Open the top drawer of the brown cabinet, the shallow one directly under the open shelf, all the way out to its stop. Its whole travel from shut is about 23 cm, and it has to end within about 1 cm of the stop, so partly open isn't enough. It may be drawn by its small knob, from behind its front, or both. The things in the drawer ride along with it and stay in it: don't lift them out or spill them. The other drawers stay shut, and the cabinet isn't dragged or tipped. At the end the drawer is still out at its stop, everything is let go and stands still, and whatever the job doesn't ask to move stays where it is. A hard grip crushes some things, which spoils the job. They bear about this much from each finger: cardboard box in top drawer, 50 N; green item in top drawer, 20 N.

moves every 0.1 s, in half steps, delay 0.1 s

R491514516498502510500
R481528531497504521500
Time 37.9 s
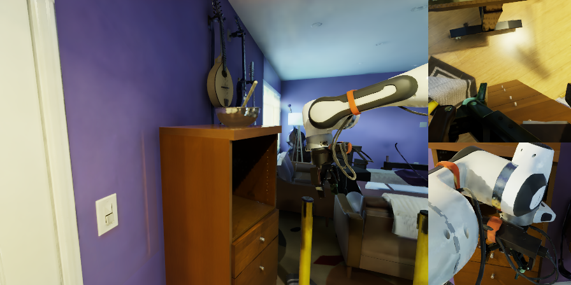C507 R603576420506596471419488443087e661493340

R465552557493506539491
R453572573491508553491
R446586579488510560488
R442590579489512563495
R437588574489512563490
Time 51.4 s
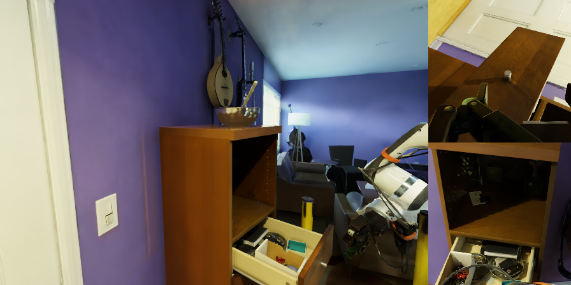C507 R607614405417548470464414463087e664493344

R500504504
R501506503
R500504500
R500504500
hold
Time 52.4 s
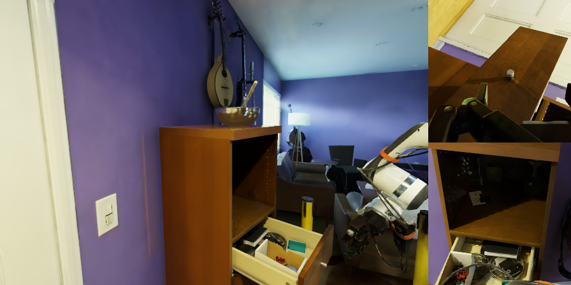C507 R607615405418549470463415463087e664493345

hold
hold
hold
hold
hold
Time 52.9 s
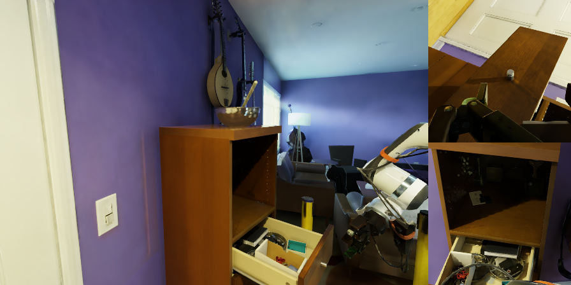C507 R607615405418549470463415463087e664493345

hold
hold
hold
hold
hold
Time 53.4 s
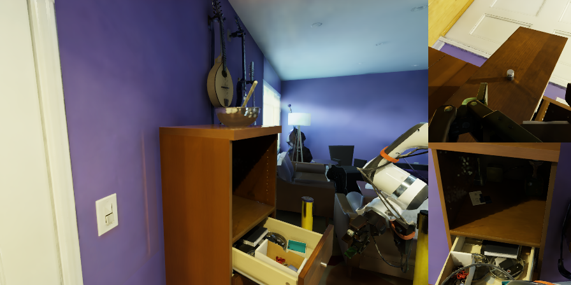C507 R607615405418549470463415463087e664493345

done
